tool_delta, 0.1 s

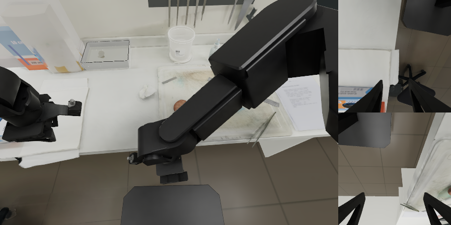R 31 449 106, 37 93 4, -10 0 99, 87. L -301 364 154, -8 100 -1, 23 1 -97, 40. Base. Camera 543, 1 86 51, 100 -1 0

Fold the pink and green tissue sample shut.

R500500500500500500501 L500500500500500500501 B510500500
